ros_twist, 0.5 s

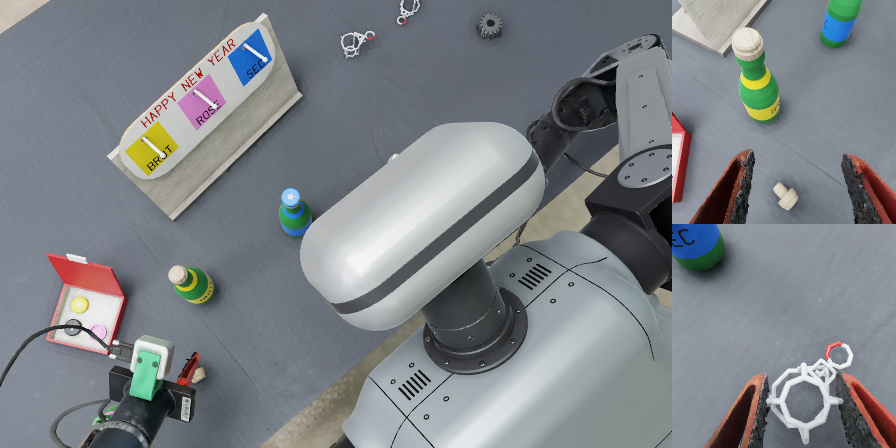R 251 -149 66, 57 30 -76, 46 -89 0, 34. L 254 268 190, 40 -58 -71, -82 -57 0, 46. Camera 90 121 1064, 18 -15 -97, -64 -76 0

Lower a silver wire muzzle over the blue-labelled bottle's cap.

right_twist: {linear: {x: 0.032, y: -0.003, z: 0.030}, angular: {x: -0.31, y: 0.72, z: 0.11}}
right_gripper: {position: 0.000}
left_twist: {linear: {x: 0.000, y: 0.000, z: 0.000}, angular: {x: 0.00, y: 0.00, z: 0.00}}
left_gripper: {position: 0.046}
